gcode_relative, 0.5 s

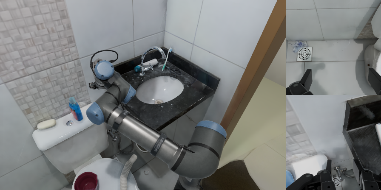R 639 -273 50, 61 -16 -77, -26 -97 -1, 36. L 371 363 -70, 47 1 -88, 2 -100 0, 87. Camera -118 1 701, 60 -43 -68, -58 -81 1

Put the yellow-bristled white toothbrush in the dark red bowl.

T1 G91 G1 X-15.3 Y-64.1 Z0.1 A-0.2 B0.3 C1.0 S36.0
